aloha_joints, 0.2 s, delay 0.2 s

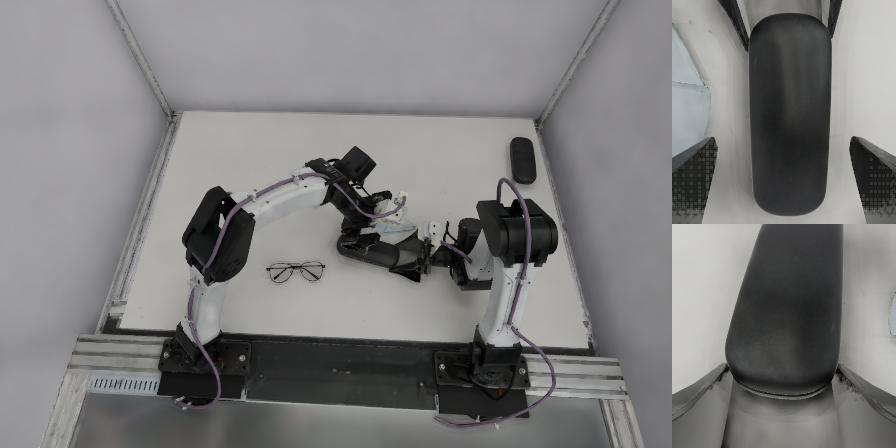R joints 5 119 23 67 -78 -28, 263 -124 17, 12 99 -11, 99 -12 0, 60. L joints -43 117 92 -42 34 53, 284 -56 88, -17 -61 -78, -97 25 1, 82. Camera -182 -12 960, 49 4 -87, 5 -100 -2
[-0.758, 2.051, 1.612, -0.727, 0.599, 0.923, 0.89, 0.085, 2.081, 0.394, 1.173, -1.354, -0.494, 0.66]

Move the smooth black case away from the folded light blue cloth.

[-0.758, 2.048, 1.602, -0.725, 0.599, 0.926, 0.89, 0.085, 2.081, 0.394, 1.173, -1.354, -0.494, 0.60]
